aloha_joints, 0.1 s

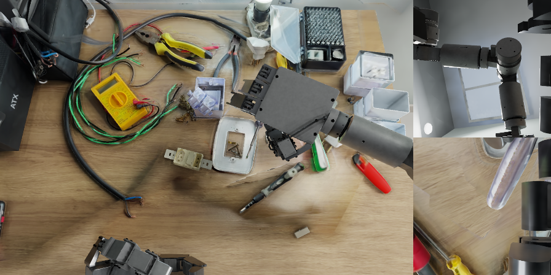R joints -72 79 -122 79 105 -34 69, 531 -168 77, 21 6 -98, -81 -55 -21, 9, tips -59 -77 127, -63 -101 126, -32 -94 96, -5 -90 64. L joints -57 -112 -88 118 -32 -84 110, 233 -23 138, 10 -71 70, -28 -69 -66, 36, tips -58 86 125, -62 129 122, -38 153 127, -11 105 32. Camera 294 -68 619, 33 2 -94, 1 -100 -2
[-0.995, -1.954, -1.533, 2.055, -0.551, -1.460, 1.926, 0.28, -0.058, 0.086, 0.125, -0.062, 0.129, 0.122, -0.038, 0.153, 0.127, -0.011, 0.105, 0.032, -1.263, 1.380, -2.124, 1.375, 1.833, -0.587, 1.205, 0.07, -0.059, -0.077, 0.127, -0.063, -0.101, 0.126, -0.032, -0.094, 0.096, -0.005, -0.090, 0.064]

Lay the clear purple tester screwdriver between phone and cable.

[-1.078, -1.957, -1.352, 2.135, -0.188, -1.379, 1.846, 0.29, -0.058, 0.087, 0.125, -0.062, 0.129, 0.122, -0.038, 0.153, 0.127, -0.011, 0.105, 0.032, -1.341, 1.369, -2.149, 1.487, 1.907, -0.423, 1.418, 0.04, -0.059, -0.076, 0.128, -0.063, -0.101, 0.125, -0.032, -0.094, 0.096, -0.006, -0.090, 0.064]
